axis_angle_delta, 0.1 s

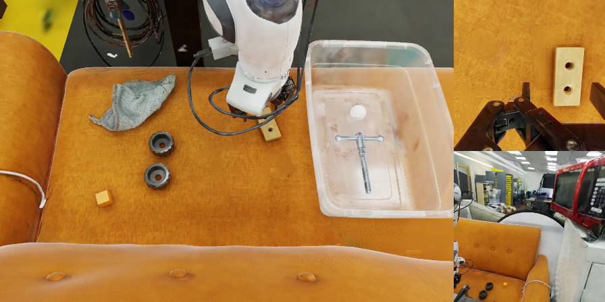R 365 175 78, -16 4 -99, -28 96 9, 67. Camera 772 103 674, -46 0 -89, 1 100 0

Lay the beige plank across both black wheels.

position: -0.2 1.1 -1.8; rotation: 0.15 0.95 0.27 0.2; gripper: 6.7
